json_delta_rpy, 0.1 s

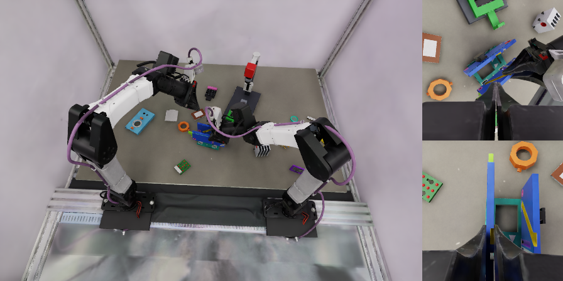R 265 7 77, 18 83 -52, 97 -22 -2, 8. L 333 64 192, 23 -72 -66, -67 -60 43, 0. Camera -192 -1 869, 49 1 -87, 4 -100 2

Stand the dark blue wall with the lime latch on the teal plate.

{"right": {"position": {"x": 0.5, "y": 0.4, "z": 0.8}, "grip": 0.00}, "left": {"position": {"x": 0.5, "y": -2.6, "z": -10.9}, "rotation": {"roll": -1.0, "pitch": -0.3, "yaw": -3.9}}}
